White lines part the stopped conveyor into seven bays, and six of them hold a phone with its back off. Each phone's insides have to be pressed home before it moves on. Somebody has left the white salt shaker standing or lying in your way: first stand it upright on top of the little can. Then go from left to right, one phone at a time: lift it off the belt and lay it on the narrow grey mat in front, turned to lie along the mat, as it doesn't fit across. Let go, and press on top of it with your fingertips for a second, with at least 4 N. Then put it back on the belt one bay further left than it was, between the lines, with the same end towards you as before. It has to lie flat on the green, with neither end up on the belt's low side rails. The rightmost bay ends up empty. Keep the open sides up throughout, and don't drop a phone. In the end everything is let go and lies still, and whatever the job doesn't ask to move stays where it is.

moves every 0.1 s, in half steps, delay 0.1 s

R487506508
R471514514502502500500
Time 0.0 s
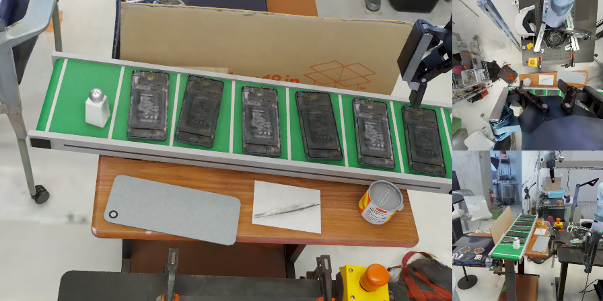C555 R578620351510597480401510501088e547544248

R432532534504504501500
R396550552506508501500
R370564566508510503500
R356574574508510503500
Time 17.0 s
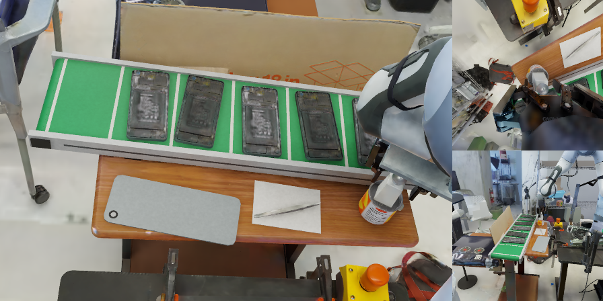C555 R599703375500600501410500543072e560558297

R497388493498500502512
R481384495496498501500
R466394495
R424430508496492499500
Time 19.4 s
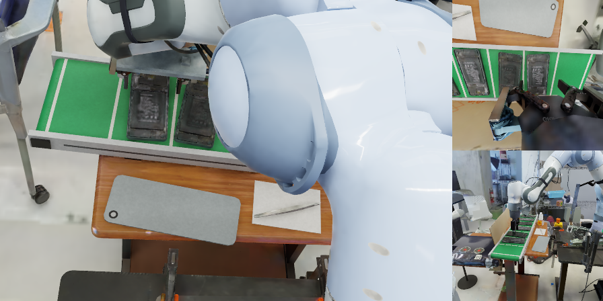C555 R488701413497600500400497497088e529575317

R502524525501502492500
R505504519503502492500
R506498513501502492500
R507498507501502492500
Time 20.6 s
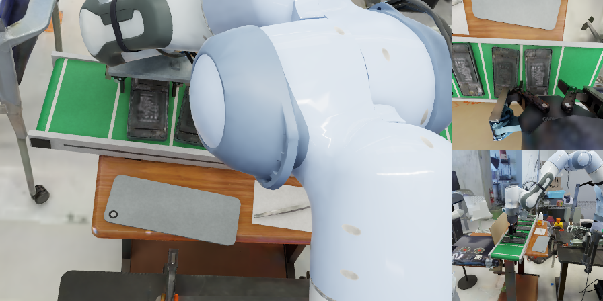C555 R487706417500600500400500497088e526581321

hold
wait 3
R500512498
R502524498
R502536498
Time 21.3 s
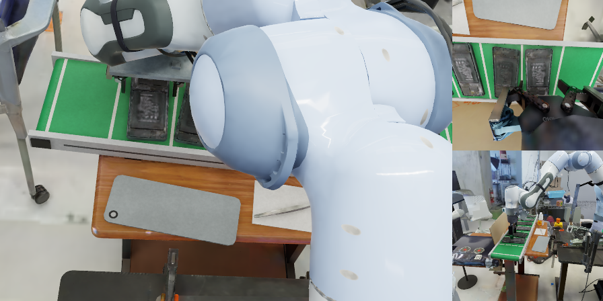C555 R488706416501600500400501497088e526581321

R502544500
R499542504
R496538510
R496530514506498503500
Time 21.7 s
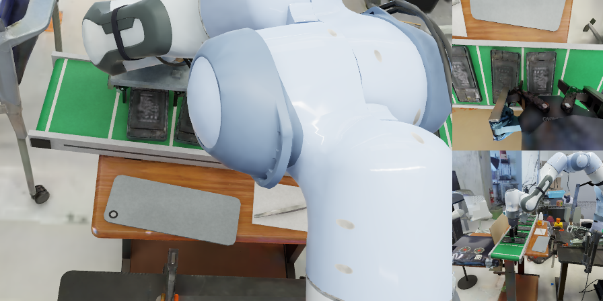C555 R489712415501600498400501497088e526583322

R496522514506498503500
R496514514506498503500
R496508514506498503500
R496504514506498503500
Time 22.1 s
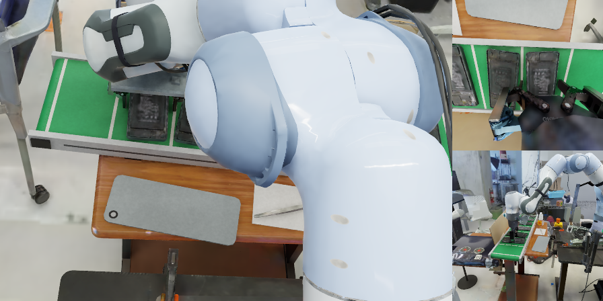C555 R489715415501600497400501497088e526585323

R496502514506498503500
R496502510
R499502506
hold
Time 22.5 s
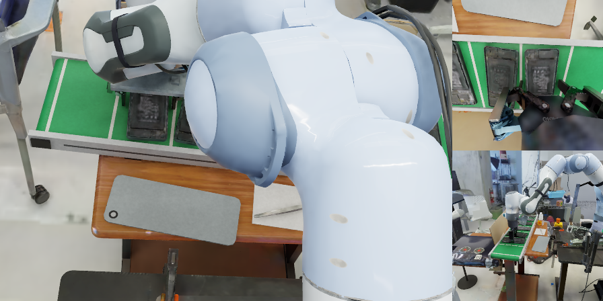C555 R488715416500600500400500497088e526586323

hold
hold
hold
hold
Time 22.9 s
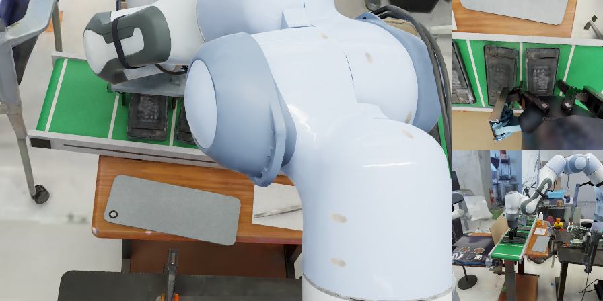C555 R488715417500600500400500496088e526586324

R500500498500500500474
R500500498500502500474
R500500498500502500477
R500498498500502500487
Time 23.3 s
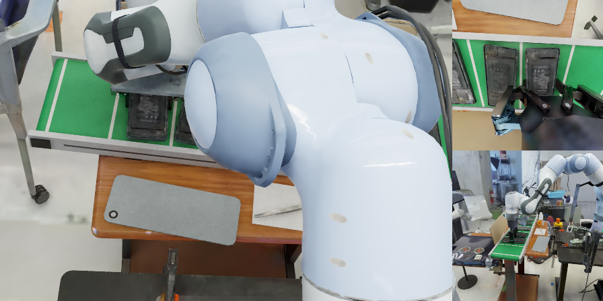C555 R488715417500600500400500496075e526586323

R500498498500502500488
R500498498500502500488
R500480498
R500464498
R505444485500490500490
R509426469500478500490
R519432434498454500490
R530448400496434499490
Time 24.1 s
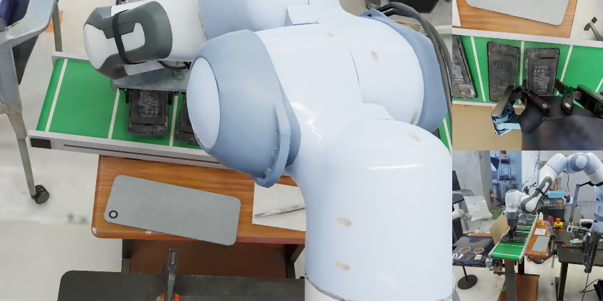C555 R488711417500600501400500490075e526583322

R538464375496418499490
R544474363498410500490
R545478357500406500490
R545476357500404500490
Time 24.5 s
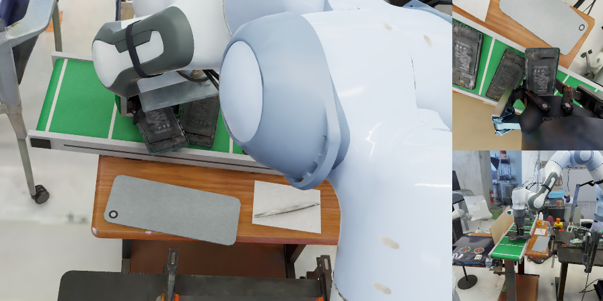C555 R492709404499600499412499453075e532574317

R545474357502404498490
R547472362502404498490
R546478364502406498490
R546486366502406498490
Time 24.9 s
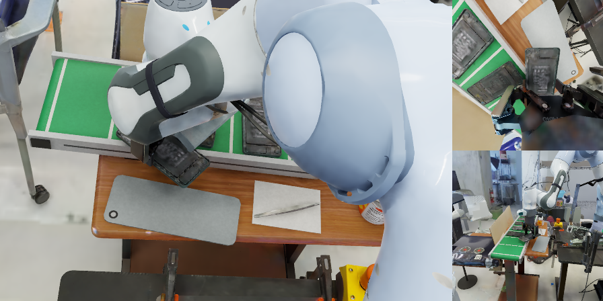C555 R497709386499600499443498418075e537566310

R543516385502420498490
R538542405504432499490
R524554437504456501490
R514556464502474500490
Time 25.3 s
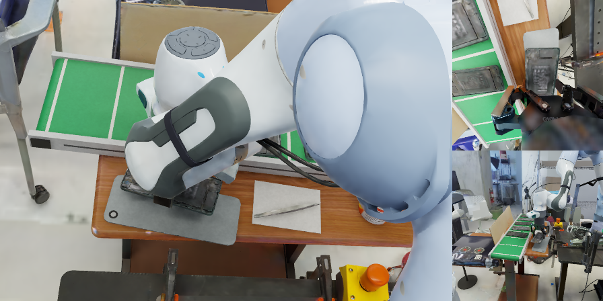C555 R502713371500600499479499402075e541562305

R506548485502488500490
R502542498502492500490
R498532502
R495522505
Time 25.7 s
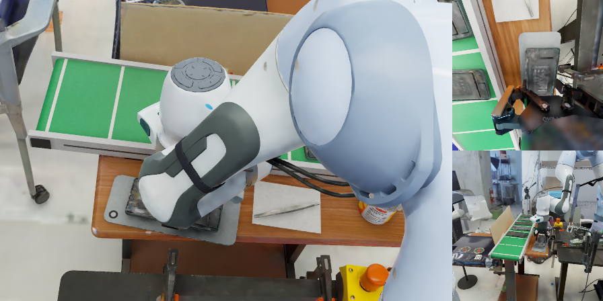C555 R504721366499600499486499401075e541564309

R495514507
R497510508
R497506508
R497502506
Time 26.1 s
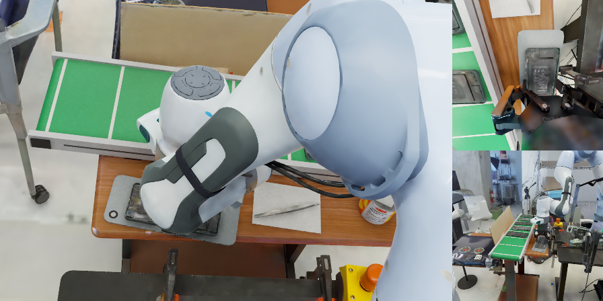C555 R504724366499600499488499401075e540566311

R497500508
R497498508
R497498508
R497498508
R497498506
hold
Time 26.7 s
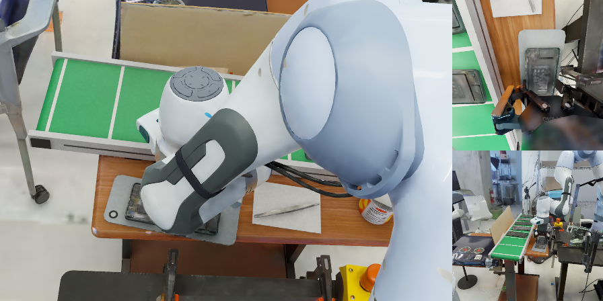C555 R504724367499600500488499401075e540566311

hold
hold
hold
hold
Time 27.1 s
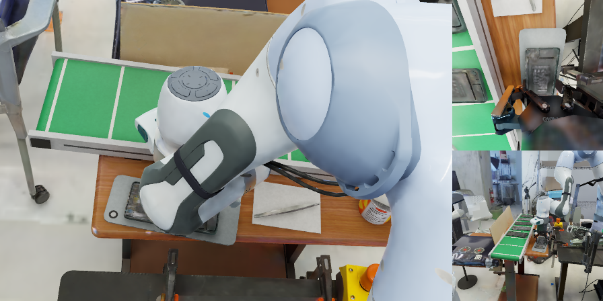C555 R504724367500600500488500401075e539566311

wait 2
R500500498500500500514
R500500500500500500513
R500496498500500500513
R501494496500500500505
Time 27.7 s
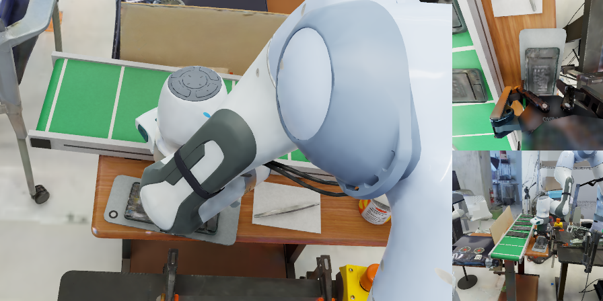C555 R504724367500600500488500401086e539566311

R503474494
R503456492
R503458492
R506468489
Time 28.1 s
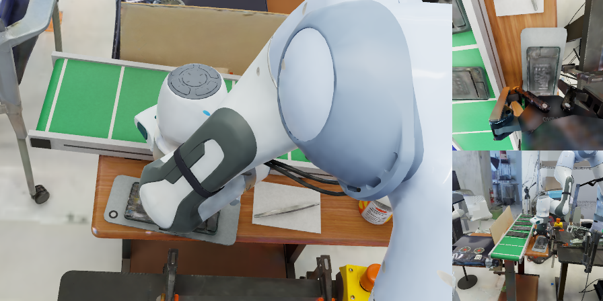C555 R503722369499600502488502401088e540566310

R511482483
R511494482494502497500
R511496480492502497500
R509496481492502497500
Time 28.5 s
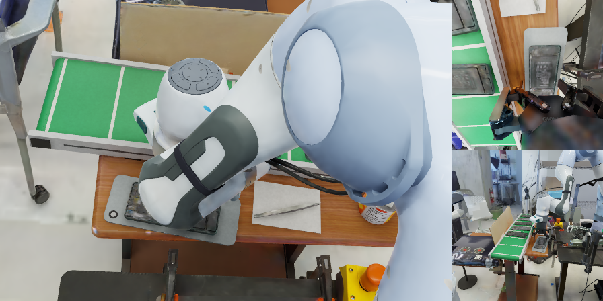C555 R503720369499600503488503401088e540565309

R509496481492502497500
R509496483494502499500
R509494483494502499500
R509494483494502499500
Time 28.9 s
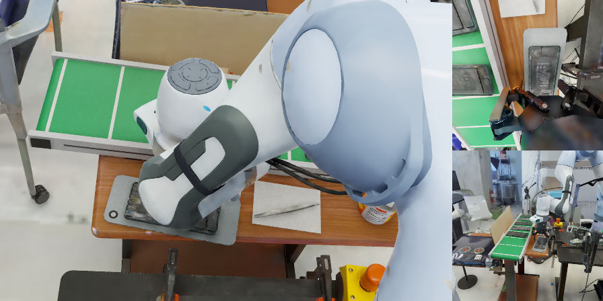C555 R503720369499600502487502401088e540565309

R506494485
R506494489
R505494493
R505494495
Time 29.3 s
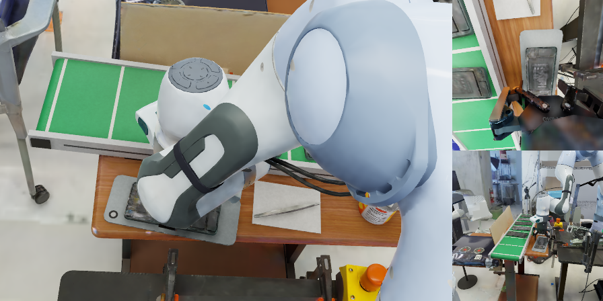C555 R503720367499600500486500401088e540564309

R502494498
hold
hold
hold
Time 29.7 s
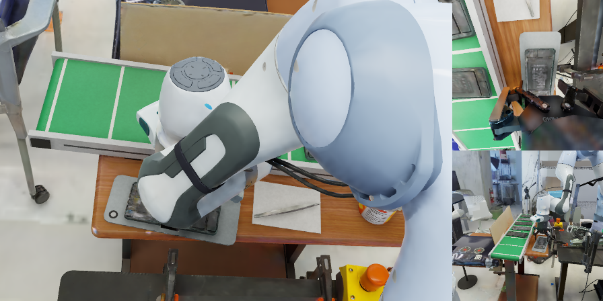C555 R504719367500600500487500401088e541564308

hold
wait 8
R500502500500500500460
R500506500500500500460
R500506500500500500460
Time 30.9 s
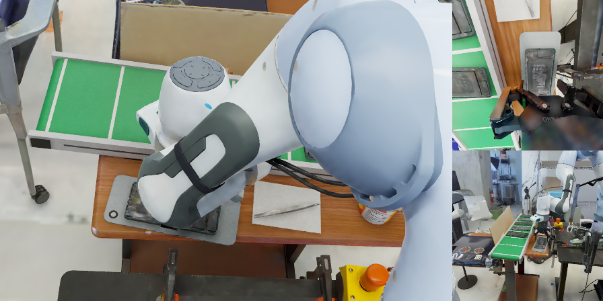C555 R504719367500600500487500401080e541563308

R500506500500500500460
R500506500500500500460
R500506500500500500460
R500506500500500500460
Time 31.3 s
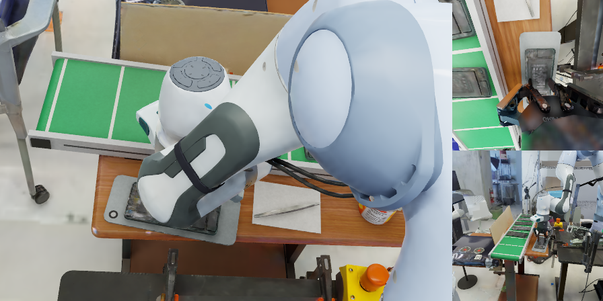C555 R504719367500600500487500401042e541564308

R500506500500500500463
R500504500500500500472
R500504502500500500481
R498502502500500500491
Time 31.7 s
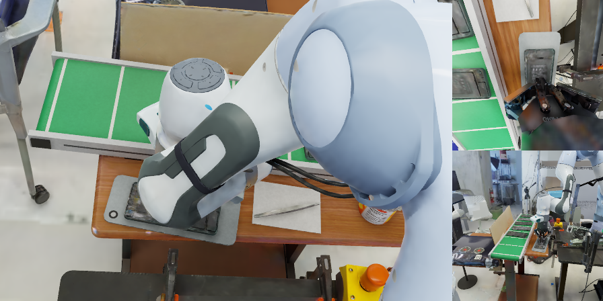C555 R504720366500600499487499401005e541564308

R497500504
R497500504
R497500504
R497500504
R497500504
R499500504
hold
R503522492
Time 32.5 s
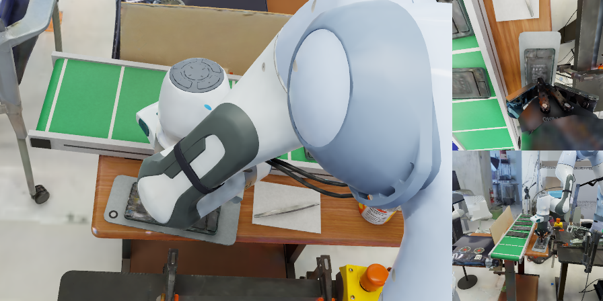C555 R504720367500600499487499401000e540564308

R504524486
R505526485
R505524483
R505522481
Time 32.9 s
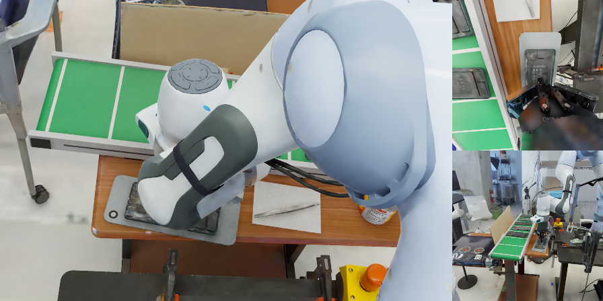C555 R504720367501600500488500401000e540564308

R505520481
R505520481
R505520481
R505518481
R505518481
R505518481
R505518481
R505518481
R505516481
R505516481
R505516481
R505516483
R505516483
R500500500500500500500
hold
R500498500
R500496498
R500494498
R500494498
R500494498
R500494498
R500494498
R500494498
R500494498
R500494498
R500494498
R500494498
R500484498500500500540
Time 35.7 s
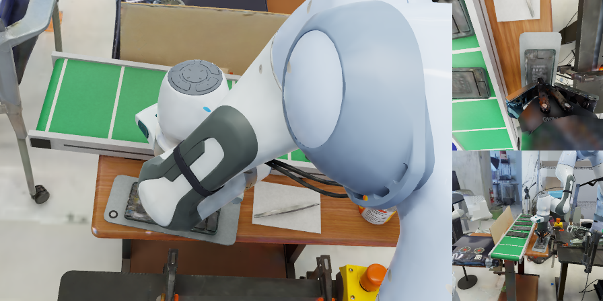C555 R504720367501600500488500401000e540564308

R500474498500500500540
R500478498500500500540
R503484494498502500540
R505488495498502500540
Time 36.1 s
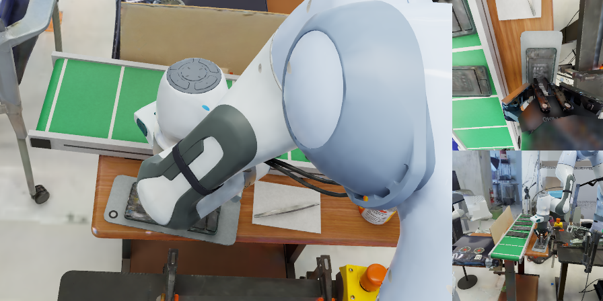C555 R503720367500600501488501401030e540564308

R507492495498504502540
R507496495498502502540
R505502497498502502540
R503508494498502502532
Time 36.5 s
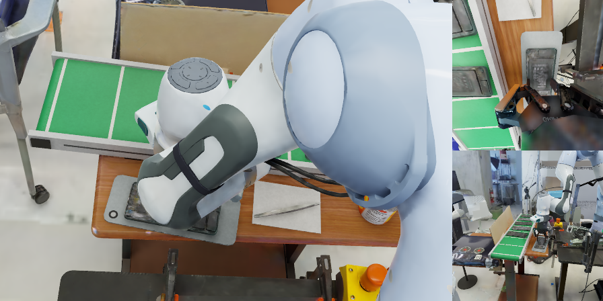C555 R504720367500600501488501401061e540564308

R503514494498502502523
R503516496498502500514
R502516498500502500505
R500514500
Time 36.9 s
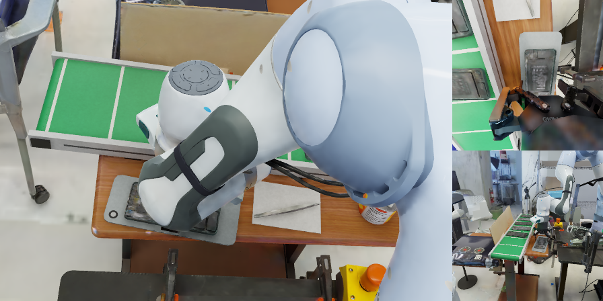C555 R504721367500600500487500401088e540565309

R498514500
R496508501
R495506503
R495502503
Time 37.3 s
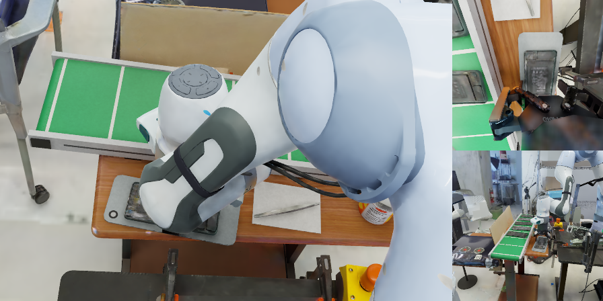C555 R505723366501600499488499401088e539566310

R495500503
R495500503
R496500501
hold
